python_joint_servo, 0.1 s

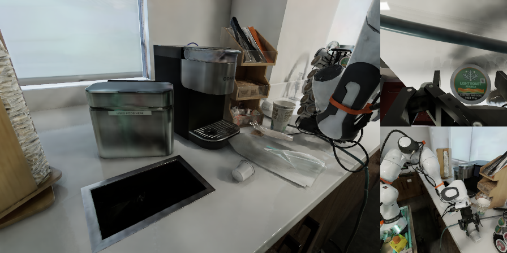R joints 38 45 -65 -135 -4 166 82, 452 -366 21, -8 -65 -75, 100 -9 -3, 73. Camera 267 487 351, 73 -54 -43, -58 -81 4
arm.servo_j([0.657, 0.780, -1.136, -2.349, -0.065, 2.899, 1.428])
arm.gripper.move(0.073)

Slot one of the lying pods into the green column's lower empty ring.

arm.servo_j([0.674, 0.790, -1.152, -2.367, -0.068, 2.941, 1.439])
arm.gripper.move(0.068)
